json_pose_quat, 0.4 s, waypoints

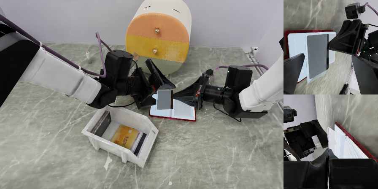R 396 -149 40, 45 86 -24, -4 -25 -97, 0. L 386 -98 59, 48 -78 -40, -4 -48 88, 91. Camera -14 -20 501, 66 -1 -75, 1 -100 3
{"right": {"position": [0.396, -0.149, 0.040], "rotation": [0.593, -0.770, 0.159, -0.172], "gripper": 0.000}, "left": {"position": [0.386, -0.098, 0.059], "rotation": [0.498, 0.831, 0.110, 0.222], "gripper": 0.091}}

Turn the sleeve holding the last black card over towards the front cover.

{"right": {"position": [0.392, -0.148, 0.032], "rotation": [0.587, -0.774, 0.170, -0.166]}, "left": {"position": [0.385, -0.101, 0.059], "rotation": [0.501, 0.829, 0.107, 0.223], "gripper": 0.092}}
